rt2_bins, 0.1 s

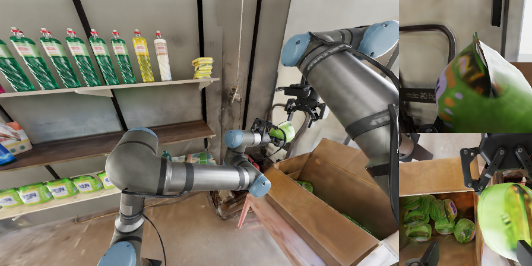R 428 -405 547, 0 0 -100, 91 41 0, 87. L 469 -354 455, 47 -85 -22, -87 -48 1, 74. Camera -101 -26 761, 89 14 -43, 12 -99 -7

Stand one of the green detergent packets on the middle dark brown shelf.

0 128 128 128 128 128 128 0 145 156 130 129 128 140 152
